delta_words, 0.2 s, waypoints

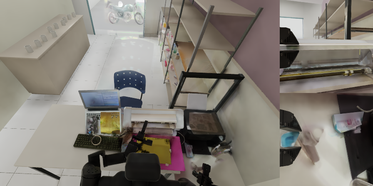R 522 1254 257, 14 86 49, 96 1 -28, 35. L 91 1069 629, 34 2 94, -1 100 -2, 12. Camera 1293, 2 73 69, 100 -3 0

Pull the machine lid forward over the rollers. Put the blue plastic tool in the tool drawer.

R left 39 up 55 away 60 tipaway 0 close 23 L right 1 up 1 near 18 tipaway 0 close 8
